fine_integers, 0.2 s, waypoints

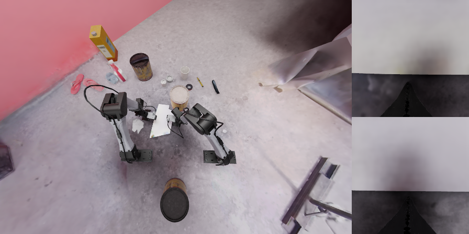R 279 36 14, 6 37 -93, 99 -17 -1, 0. L 316 248 18, -6 -37 -93, -99 17 0, 0. Camera 64 0 907, 29 2 -96, 2 -100 -2
27871,3595,1430,-21897,-18451,-4147,0,31553,24803,1816,18204,-21668,3546,0

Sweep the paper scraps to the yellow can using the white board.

27950,3599,1329,-22026,-18355,-4122,0,31586,24796,1690,18276,-21633,3578,0
